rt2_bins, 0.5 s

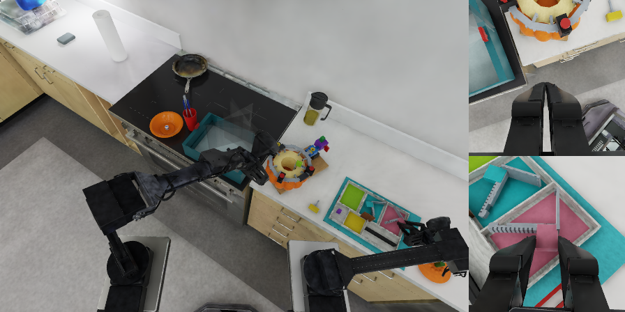R 231 -720 41, 75 22 -63, 29 -96 0, 24. L 320 -92 284, 32 -39 -87, -76 -65 1, 0. Camera -99 -23 1082, 51 2 -86, 5 -100 1

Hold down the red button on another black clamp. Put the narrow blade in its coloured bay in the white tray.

0 128 128 126 128 128 128 255 128 128 128 128 128 128 255
